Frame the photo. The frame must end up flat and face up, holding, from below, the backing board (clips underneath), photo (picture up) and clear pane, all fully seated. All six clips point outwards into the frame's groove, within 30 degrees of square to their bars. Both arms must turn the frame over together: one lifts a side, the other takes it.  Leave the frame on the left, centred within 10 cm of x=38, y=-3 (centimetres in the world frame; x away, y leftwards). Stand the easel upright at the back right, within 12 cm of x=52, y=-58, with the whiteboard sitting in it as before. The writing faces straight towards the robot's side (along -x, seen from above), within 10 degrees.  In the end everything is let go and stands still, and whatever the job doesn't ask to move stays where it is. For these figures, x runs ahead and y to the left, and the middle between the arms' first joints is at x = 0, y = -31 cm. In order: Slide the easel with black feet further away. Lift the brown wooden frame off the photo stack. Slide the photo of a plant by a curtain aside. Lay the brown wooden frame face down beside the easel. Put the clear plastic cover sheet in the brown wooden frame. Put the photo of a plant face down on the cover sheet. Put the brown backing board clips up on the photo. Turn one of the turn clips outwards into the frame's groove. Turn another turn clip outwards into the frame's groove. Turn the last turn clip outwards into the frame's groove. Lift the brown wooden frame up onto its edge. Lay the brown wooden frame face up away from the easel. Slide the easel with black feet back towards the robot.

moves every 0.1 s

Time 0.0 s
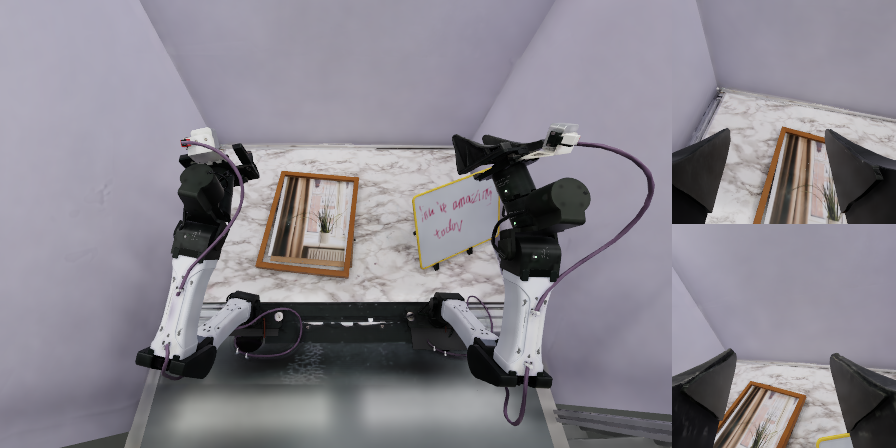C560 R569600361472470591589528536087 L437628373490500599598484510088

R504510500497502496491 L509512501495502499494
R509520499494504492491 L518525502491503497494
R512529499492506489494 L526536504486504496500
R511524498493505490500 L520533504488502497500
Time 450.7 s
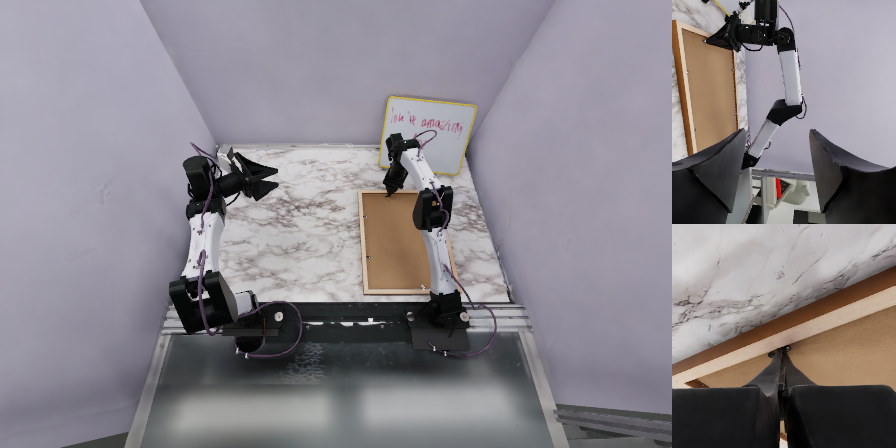C560 R557736419505599513588501453000 L457657380579511561513401501060

R499497501
R499499501
R499501501
R499503501
R498504501
R499504500
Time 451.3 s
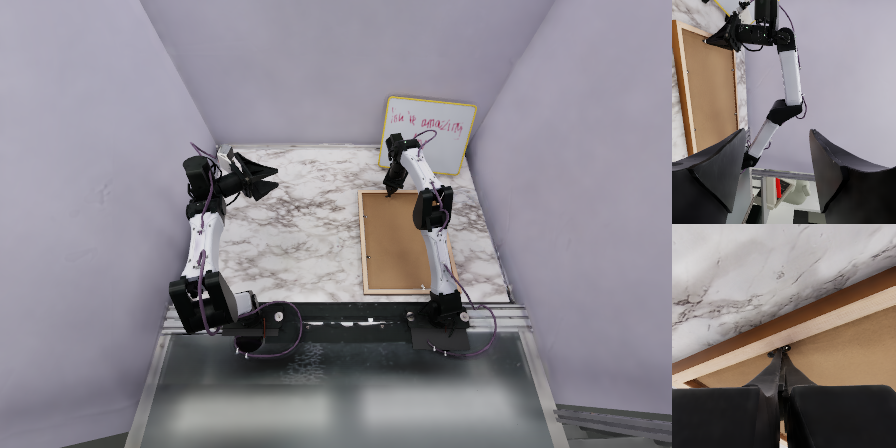C560 R557736419505599513588501453000 L457657380579511561513401501060

R499504500
R499504500
R499504500
R499504500
R499504500
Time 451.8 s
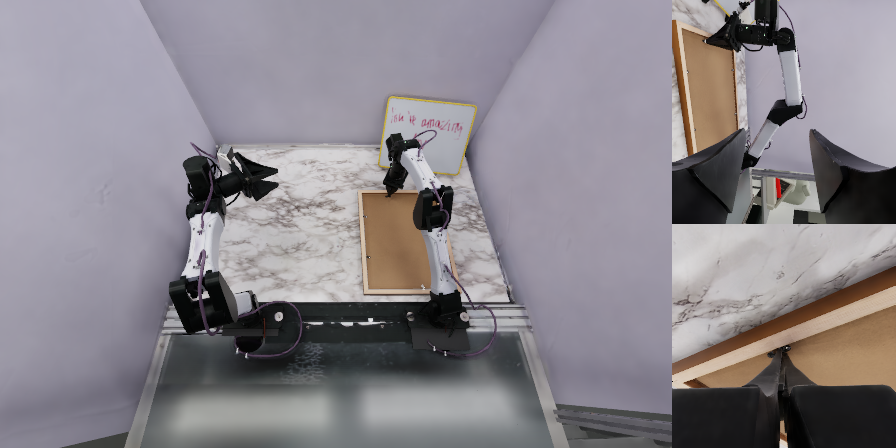C560 R557736419505599513588501453000 L457657380579511561513401501060

R499504500
R499504500
R499504500
R499504500
R499504500
R499504500
R499504500
R499504500499506501500
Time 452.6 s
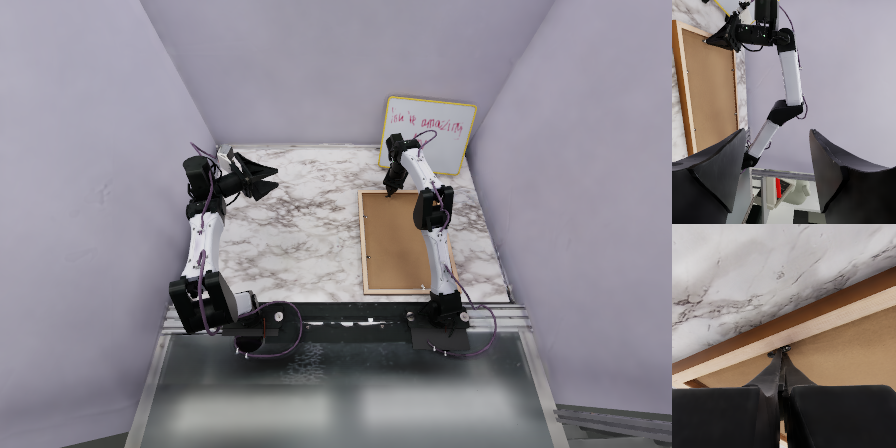C560 R557736419505599513588502453000 L457657380579511561513401501060

R500504500499512501500
R500504500499518501500
R500505500499522501500
R500505500499523501500
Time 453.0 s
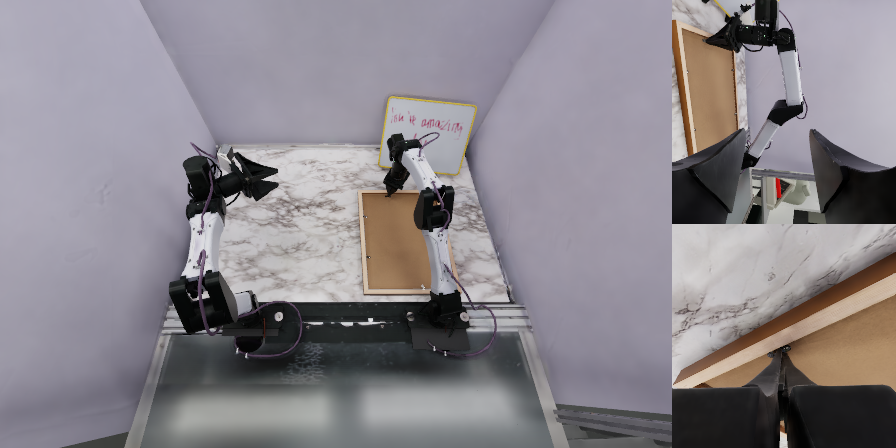C560 R557736419506599512581502442000 L457657380579511561513401501060

R501505500500524500500
R500505500500524500500
R500505500500525499500
R500505500499524499500
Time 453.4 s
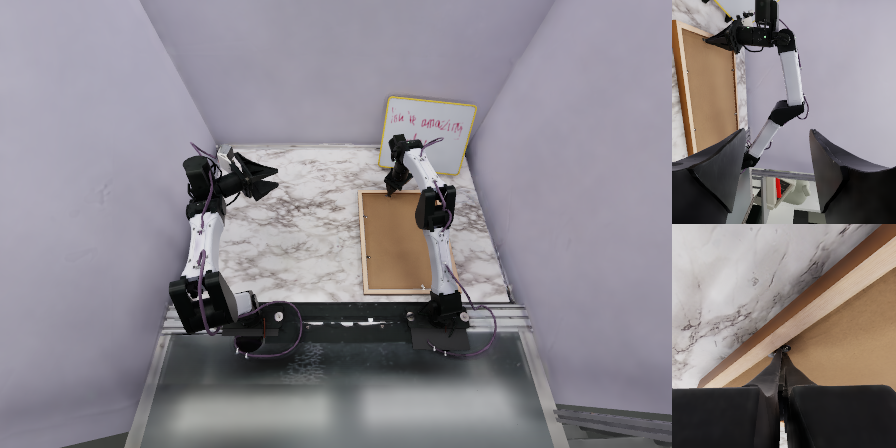C560 R558736419507599511568503427000 L457657380579511561513401501060

R500505499499525499500
R500505499499525499500
R500505499499525499500
R500505500499525499500
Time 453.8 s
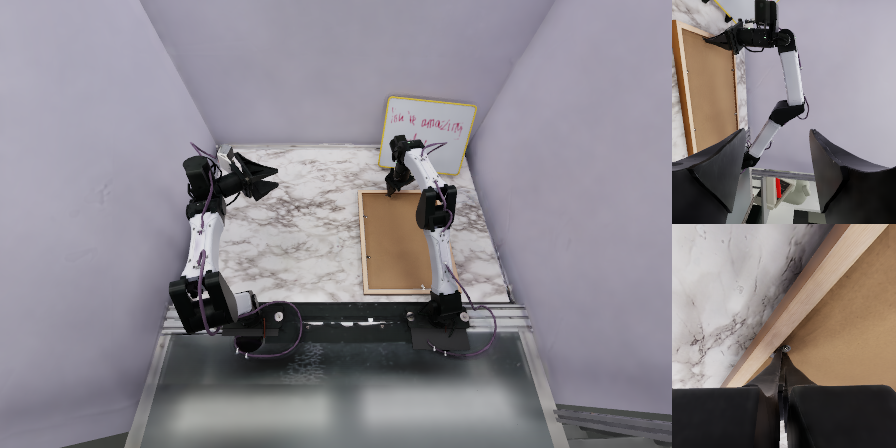C560 R558736419508599508551503414000 L457657380579511561513401501060

R500505500499525499500
R500505500500519499500
R499504500500513498500
R499504500500507498500
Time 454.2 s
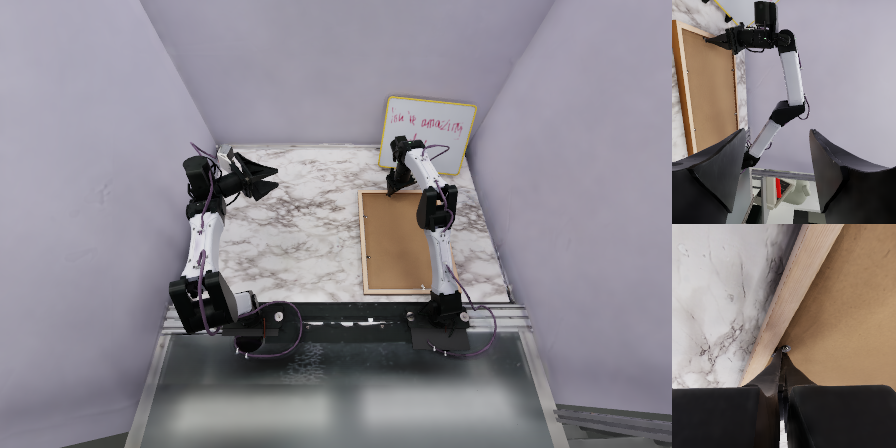C560 R558736419509599506537503407000 L457657380579511561513401501060

R499504500500504498500
R499505500500503498500
R499504500500503498500
R499505500500503498500
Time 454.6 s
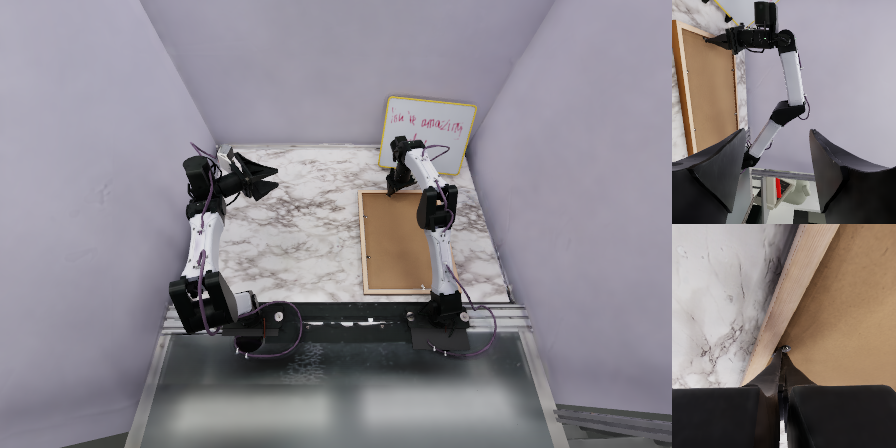C560 R558736419509599506536503407000 L457657380579511561513401501060

R499504500500502498500
R499505500500502498500
R499505500
R499504500
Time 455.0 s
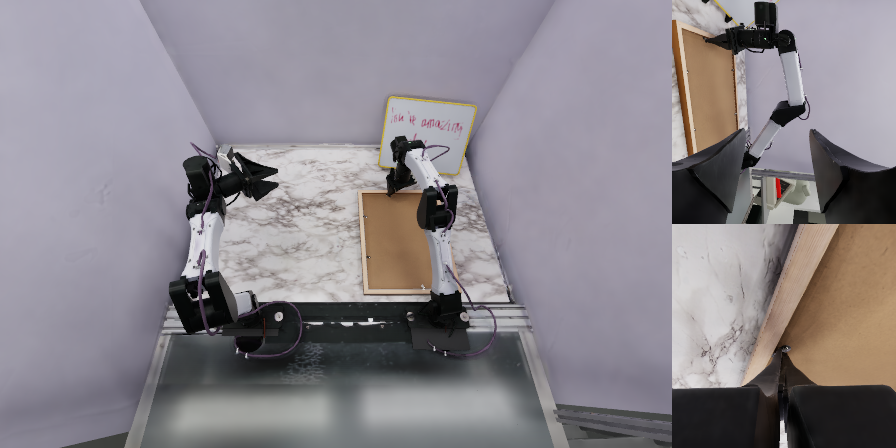C560 R558736419509599507536503407000 L457657380579511561513401501060

R499504500
R499504500
R499505500
R499505500
R499504500499508498500
R500504500499514498500
R500504500499520498500
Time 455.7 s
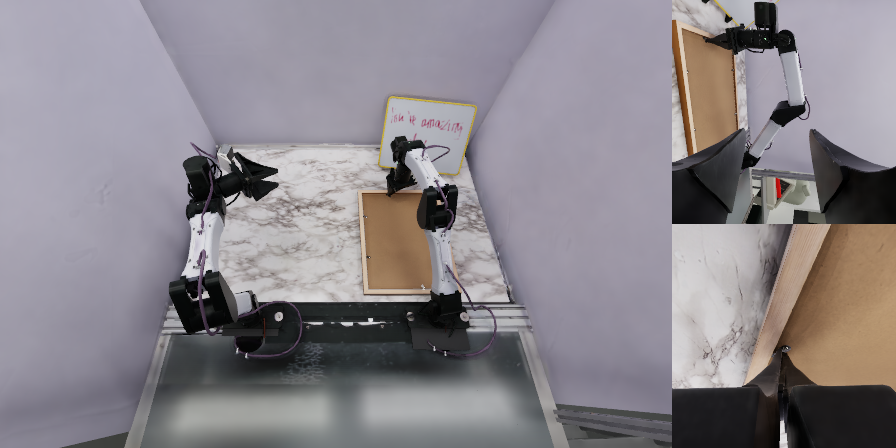C560 R558736419509599506530503405000 L457657380579511561513401501060

R501504500499523499500
R501505499499524499500
R501505500500525499500
R501505500500525499500
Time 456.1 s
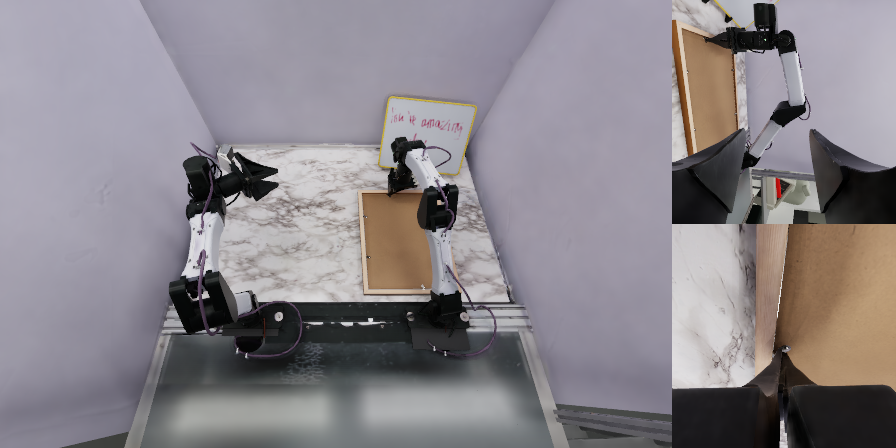C560 R559736419510599503511502401000 L457657380579511561513401501060

R502505500500525499500
R502505500499525499500
R502505500499526499500
R502505500499526499500
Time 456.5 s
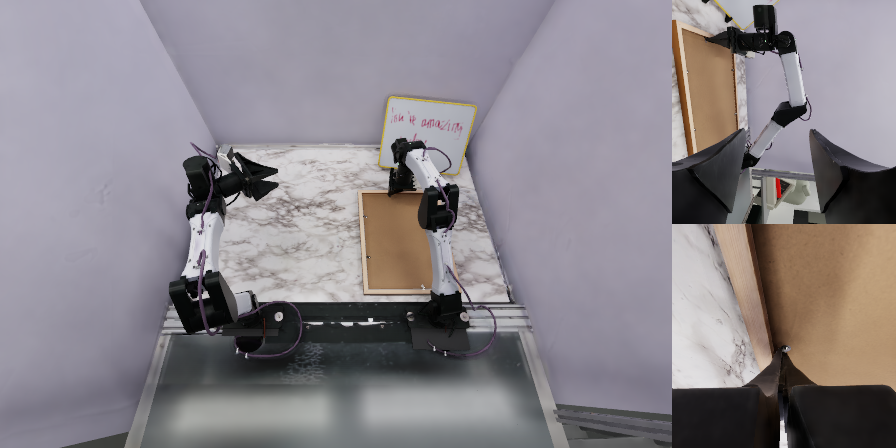C560 R559736419510599500490501400000 L457657380579511561513401501060

R503505500500526499500
R502505500500520499500
R502505500500514499500
R502505501500509498500
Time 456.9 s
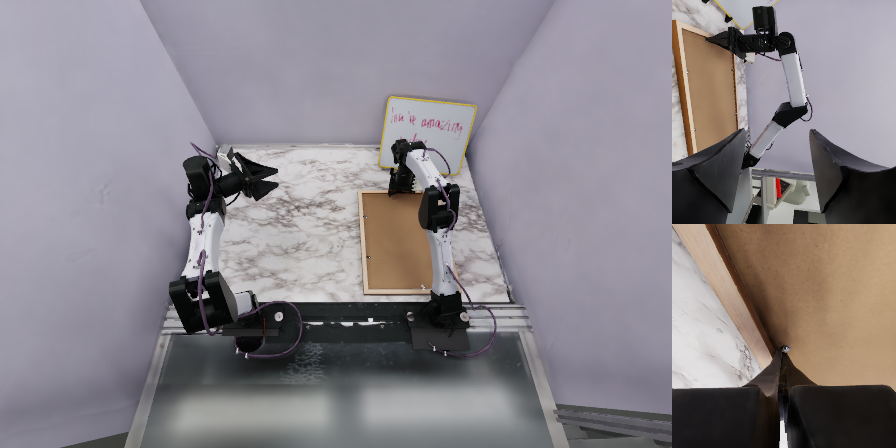C560 R559736418510600499475501403000 L457657380579511561513401501060

R502505501500506498500
R502505501499504498500
R502505501499504498500
R502505501500503498500
R502504503500503498500
R502504503500503498500
R502505501500503498500
R502504503500503498500
R502505503500503498500
R502504502500503498500
R502504503500503498500
R502505503500503498500
R503504502500504498500
R504505503500504498500
R505505502500504498500
R506505502500504498500
R507505501500505498500
R508505500500505498500
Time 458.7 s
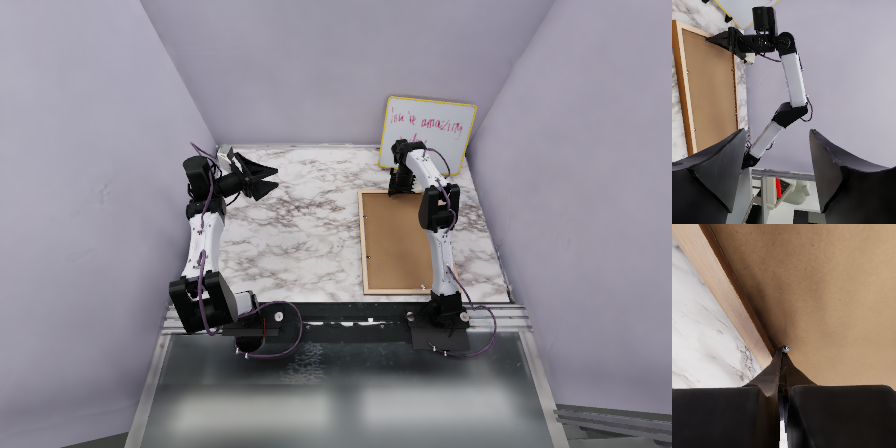C560 R559736418509600499473501404000 L457657380579511561513401501060

R508505500500505498500
R508505501500504498500
R508504501499504497500
R508505501499504497500
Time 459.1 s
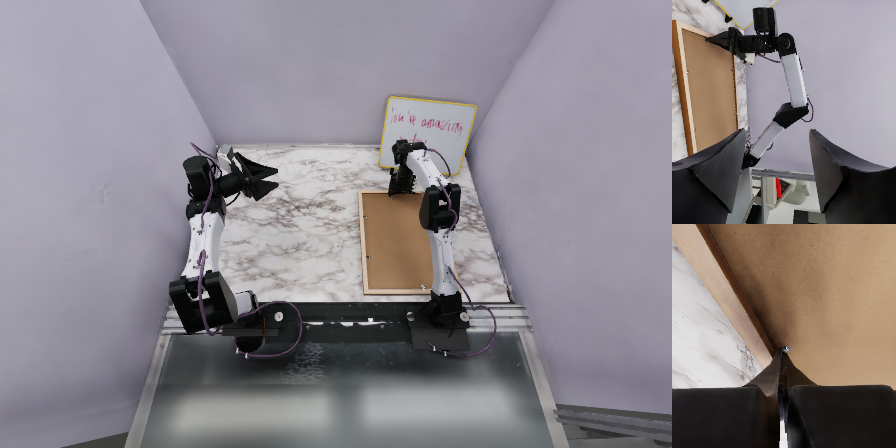C560 R559736418509600499472502404000 L457657380579511561513401501060

R508504501499504497500
R508504502500504497500
R508504502499504497500
R508504502499504497500
R508504501499504497500
R508504502500504497500
R508504501499503497500
R507504501499502497500
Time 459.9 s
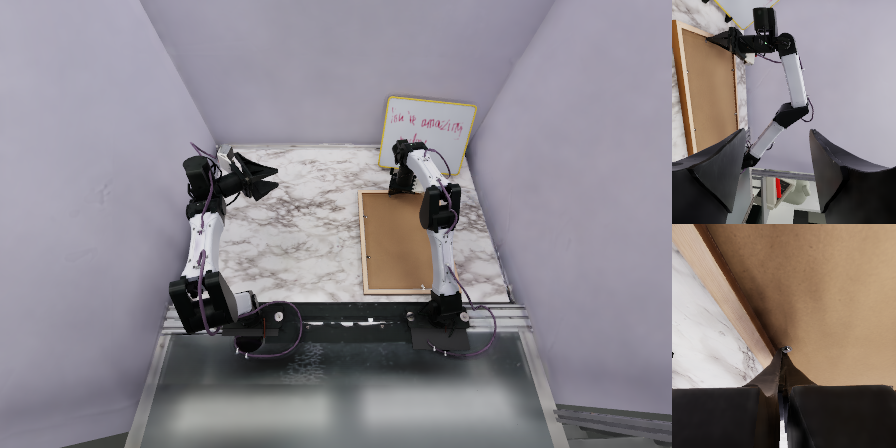C560 R560736418509600499470502405000 L457657380579511561513401501060

R506504501499502497500
R506504501500502497500
R505504501
R504504501
